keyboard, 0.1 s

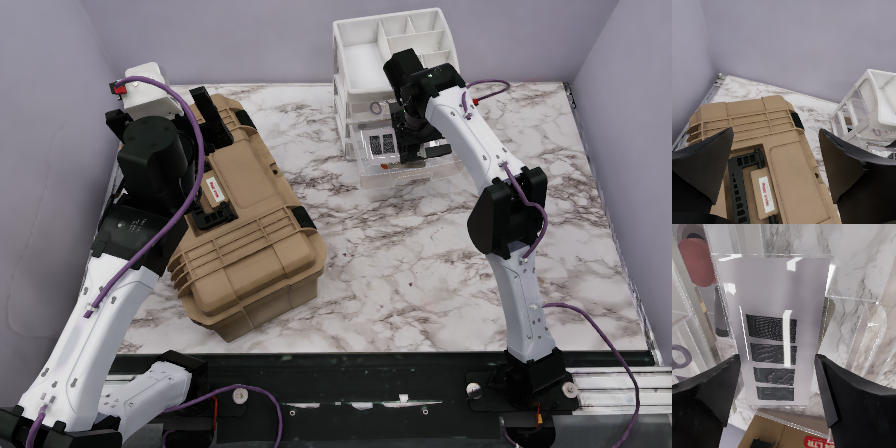R 143 825 660, 17 93 34, 18 31 -93, 74. L -232 568 504, -17 8 98, 97 -19 18, 87. Camera 952, 0 87 49, 100 0 0

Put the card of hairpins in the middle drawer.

R> r1 z13
